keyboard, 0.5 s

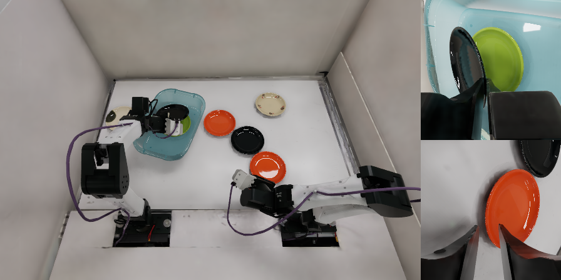R 182 860 315, -18 65 74, 44 -62 65, 28. L -185 801 560, 60 66 45, -5 60 -80, 3. Camera 906, -1 86 51, 100 1 0

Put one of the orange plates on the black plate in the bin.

R> d5 f15 w8 x1 L> f34 s9 z15
